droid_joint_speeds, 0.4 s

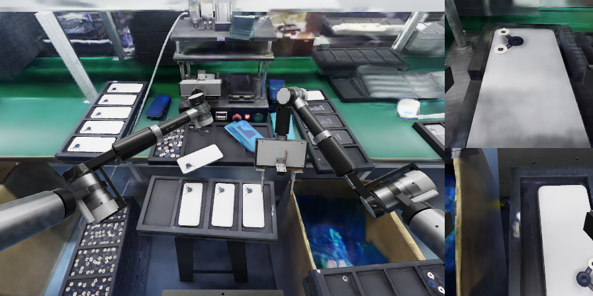R joints 153 -89 -124 -49 56 135 -137, 488 -173 47, -60 3 -80, 9 100 -3, 82. L joints -138 -104 145 -48 31 52 -73, 933 79 157, 92 1 -39, 1 -100 0, 82. Torso joints 492. Base. Head 0 50. Camera 147 -2 653, 65 0 -76, 0 -100 0

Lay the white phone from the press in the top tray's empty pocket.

[0.00, 0.00, 0.00, 0.00, 0.00, 0.00, 0.00, 0.00, -0.01, -0.02, 0.00, 0.06, 0.02, -0.03, -0.03, 0.00, 0.000, 0.000, 0.000, 0.000, 0.00, 0.00]
